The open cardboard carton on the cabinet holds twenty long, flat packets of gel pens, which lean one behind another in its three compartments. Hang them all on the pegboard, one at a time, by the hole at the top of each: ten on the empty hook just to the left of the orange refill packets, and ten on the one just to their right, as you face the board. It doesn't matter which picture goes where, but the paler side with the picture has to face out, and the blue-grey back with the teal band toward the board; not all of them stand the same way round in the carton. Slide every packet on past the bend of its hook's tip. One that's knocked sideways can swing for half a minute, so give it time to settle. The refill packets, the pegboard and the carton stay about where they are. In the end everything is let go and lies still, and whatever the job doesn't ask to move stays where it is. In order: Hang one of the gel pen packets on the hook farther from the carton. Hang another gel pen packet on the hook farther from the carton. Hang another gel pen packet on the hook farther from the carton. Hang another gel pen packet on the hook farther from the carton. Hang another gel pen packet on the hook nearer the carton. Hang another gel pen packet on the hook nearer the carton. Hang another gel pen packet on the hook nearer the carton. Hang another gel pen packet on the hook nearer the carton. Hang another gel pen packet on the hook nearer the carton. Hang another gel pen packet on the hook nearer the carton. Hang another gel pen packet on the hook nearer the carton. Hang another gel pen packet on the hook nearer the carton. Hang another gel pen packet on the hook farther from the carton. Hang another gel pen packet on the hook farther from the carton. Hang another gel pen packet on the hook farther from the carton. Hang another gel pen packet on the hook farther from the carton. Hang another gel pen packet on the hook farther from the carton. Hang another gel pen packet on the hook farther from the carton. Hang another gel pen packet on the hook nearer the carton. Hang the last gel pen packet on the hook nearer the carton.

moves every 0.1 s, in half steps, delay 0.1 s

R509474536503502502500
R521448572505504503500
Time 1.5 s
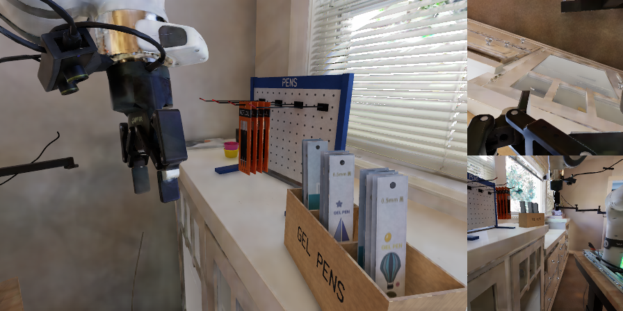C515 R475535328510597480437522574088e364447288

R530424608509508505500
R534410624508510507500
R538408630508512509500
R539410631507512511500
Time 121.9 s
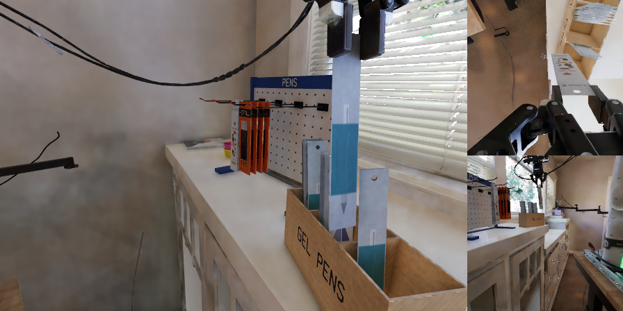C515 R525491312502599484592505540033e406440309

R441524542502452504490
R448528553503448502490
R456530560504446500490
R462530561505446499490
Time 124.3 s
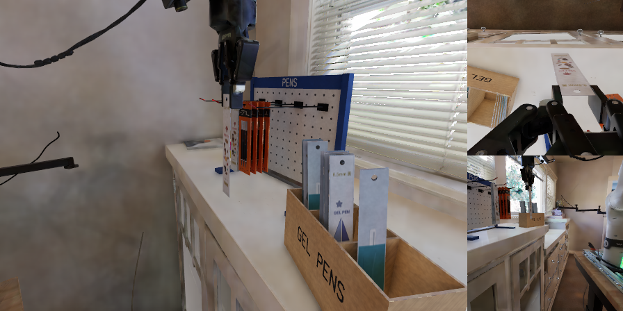C515 R499508365498600499456501590033e395439309

R533510535502486497490
R535504527503492495490
R534502522503496495490
R530502520503496495490
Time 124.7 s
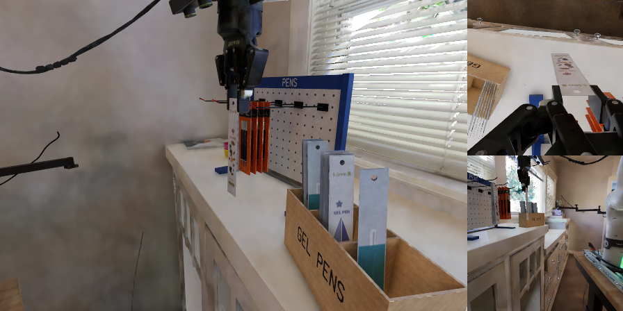C515 R503509369498600499450500587033e399439311

R528502519
R528502519
R527502518
R521502515
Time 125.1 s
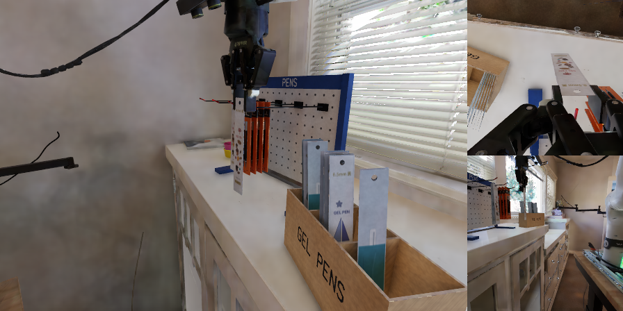C515 R505509370498600499449500586033e401440312

R515502511
R511502509
R508502507
R506502506
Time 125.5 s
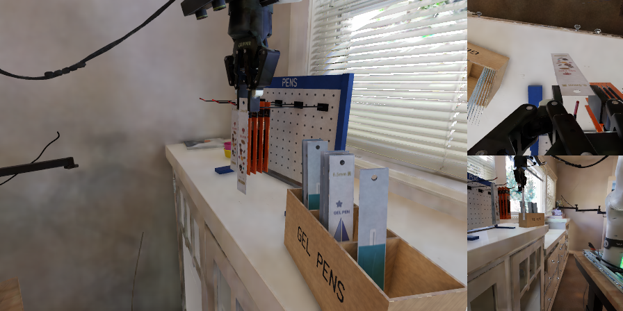C515 R507509371499600499449500586033e402440313

R504502505
hold
hold
R499504497
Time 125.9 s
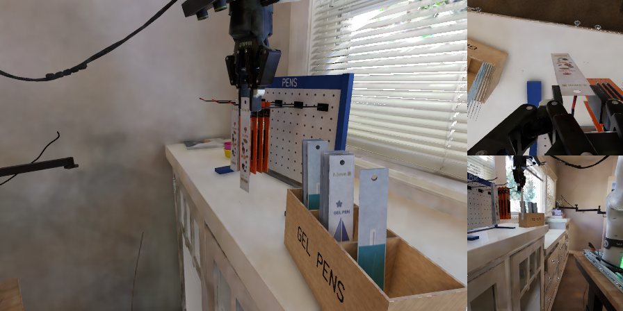C515 R507509372500600500448500586033e402440313

R498504496
R498502496
R497502498
hold
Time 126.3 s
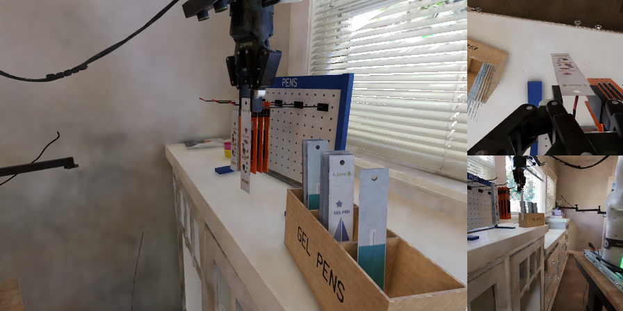C515 R507509372500600500449500586033e402440313

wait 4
R503498502
R509498505
R514498508
R514498508
R514498508
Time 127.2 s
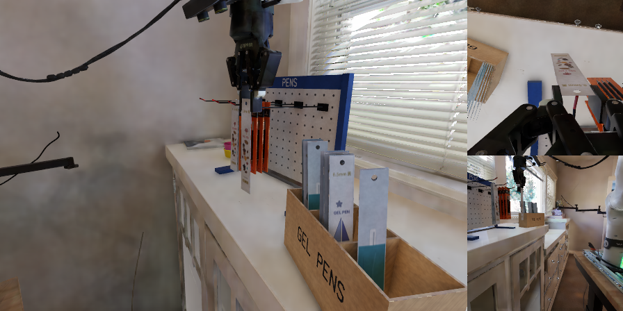C515 R508509372501600500449500586033e403440313

R512498507
R512498507
R512498507
R512498507
R510498506
R509498505
R503498502
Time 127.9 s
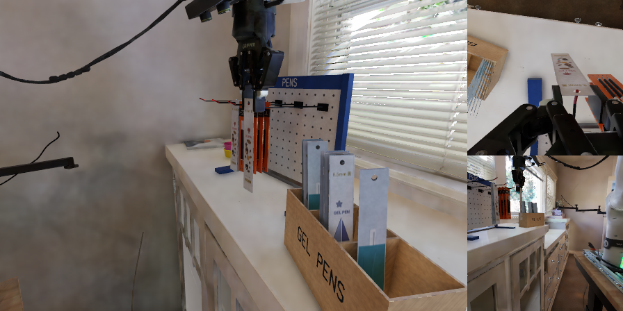C515 R509509373501600500449500586033e404440314

hold
R498496499
R497496498
R497496498
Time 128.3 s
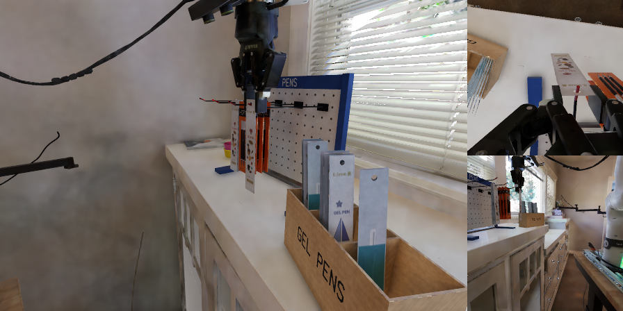C515 R510510373500600500449500586033e405440315

R497496498
R497496498
R497496498
R498496499
R498496499
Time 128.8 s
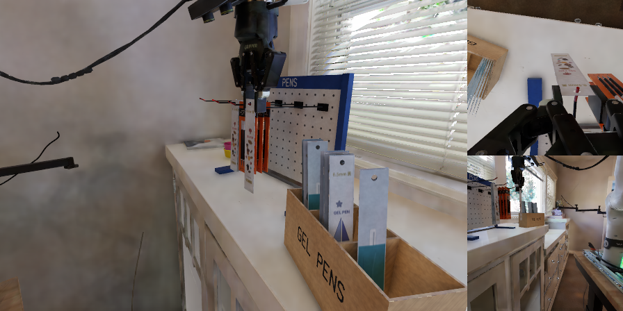C515 R510509373500600500449500586033e405440315

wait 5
R505502503
R510506506
R515510511
R521514515
R537514524
R549514531
R556512535
R549508531
R549506531
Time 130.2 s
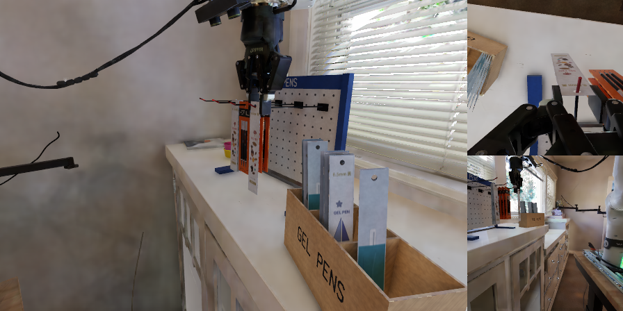C515 R513511375499600499449500586033e409441317

R544504528
R539504525
R535504523
R532504521
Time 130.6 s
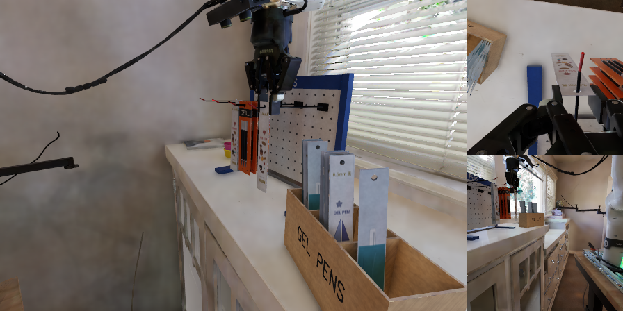C515 R518511378500600500449500586033e413442319

R530506520
R528506519
R522506518
R517506515
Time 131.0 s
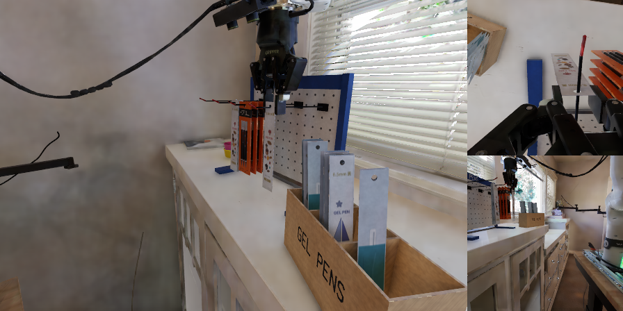C515 R520511379500600500449500586033e415443320

R514504512
R511504509
R509504508
R509504508
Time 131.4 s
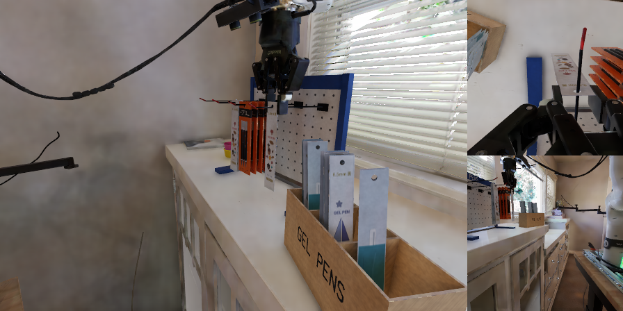C515 R521511380500600500449500586033e416444321

R506504506
R502504504
R500504500
R498504499
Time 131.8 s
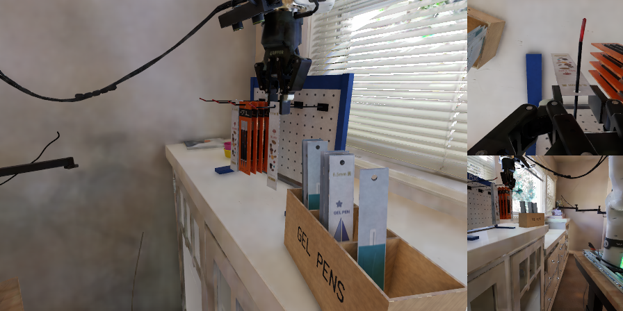C515 R522511381500600500449500586033e417444322

R497504498
R497504498
R497504498
R497504498
R497504498
R497504498
R498504496
R498504496
R498504496
R498504496
R498504496
R498504496
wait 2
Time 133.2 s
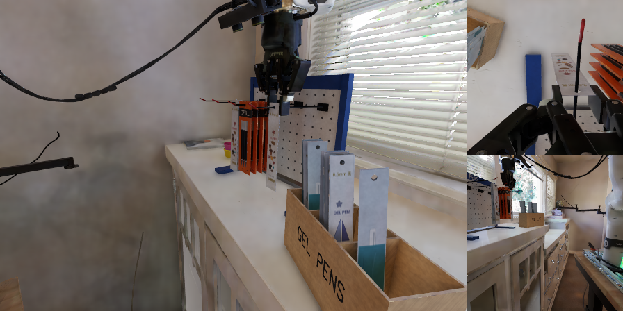C515 R522512381500600500449500586033e417444322

hold
hold
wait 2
R500498500500498500517
R500498500500498500517
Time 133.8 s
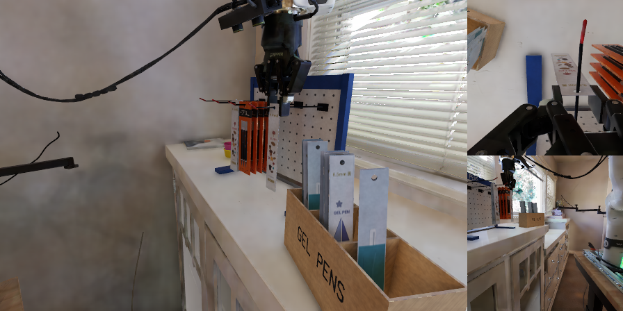C515 R522512381500600500449500586033e417444322

R500498500500498500517
R500498500500498500509
hold
hold
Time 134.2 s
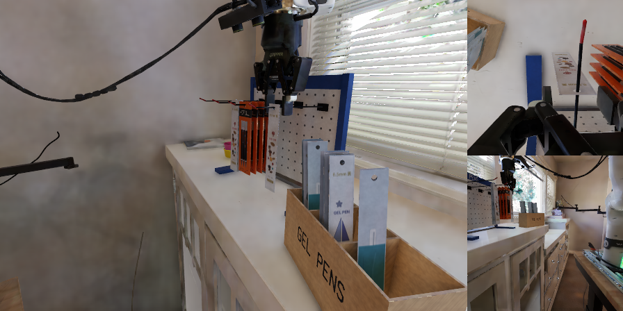C515 R522512381500600500449500586050e417444322

hold
hold
hold
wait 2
R500480500
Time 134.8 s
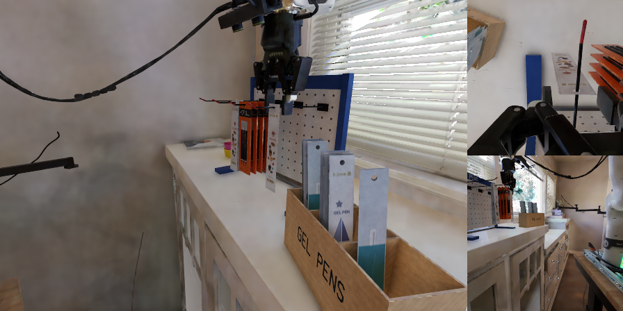C515 R522512381500600500448500586050e417444322

R500460500
R500432500
R502414501
R498432483498518499521
R498460464499534497521
